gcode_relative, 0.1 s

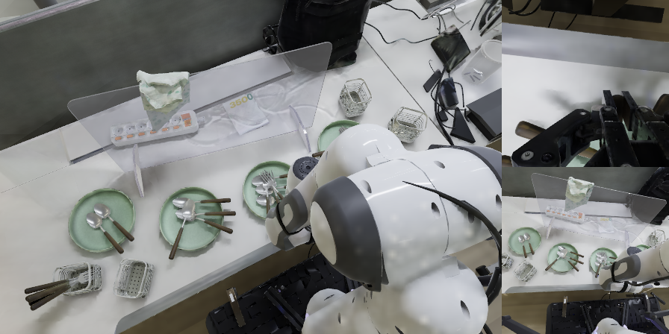R 286 -65 47, -10 -1 -100, -9 100 0, 15. Camera 138 173 1039, 34 -17 -92, -45 -89 0

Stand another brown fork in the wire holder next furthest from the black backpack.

G91 G1 X0.3 Y1.2 Z8.7 A0.0 B0.1 C-0.1 S0.0
